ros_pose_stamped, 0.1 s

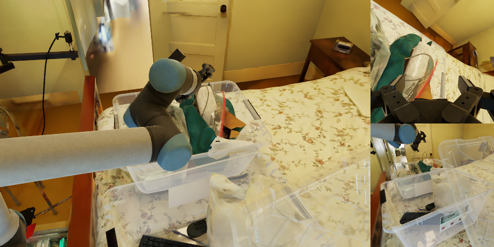R 556 446 424, 42 68 -60, 73 14 67, 85. Camera 392 -265 922, 12 73 -67, 99 -16 0
pose: {position: {x: 0.5558, y: 0.4463, z: 0.4238}, orientation: {x: -0.483, y: -0.754, z: -0.445, w: 0.005}}
gripper: {position: 0.0850}

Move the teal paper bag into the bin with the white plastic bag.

pose: {position: {x: 0.5578, y: 0.4550, z: 0.4166}, orientation: {x: -0.451, y: -0.767, z: -0.456, w: -0.011}}
